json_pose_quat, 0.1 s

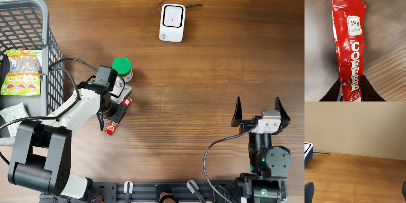R 244 -272 200, 100 -8 1, -8 -98 17, 101. L 261 153 21, 2 -18 -98, -48 -86 15, 17. Camera 30 29 904, 30 0 -95, -2 -100 -1
{"right": {"position": [0.244, -0.272, 0.200], "rotation": [0.088, 0.705, 0.030, 0.704], "gripper": 0.101}, "left": {"position": [0.261, 0.153, 0.021], "rotation": [0.085, 0.965, -0.246, 0.031], "gripper": 0.017}}

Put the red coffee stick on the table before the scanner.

{"left": {"position": [0.266, 0.151, 0.023], "rotation": [0.082, 0.964, -0.250, 0.041], "gripper": 0.014}}
